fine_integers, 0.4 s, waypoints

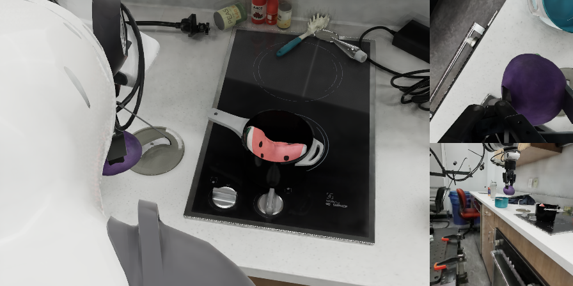R 537 192 161, 3 1 -100, 83 56 3, 53. Camera 70 -61 755, 63 14 -76, 18 -98 -3
53748,19157,16143,14663,27541,288,5260

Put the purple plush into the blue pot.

53938,29878,16127,15116,27510,23,1247
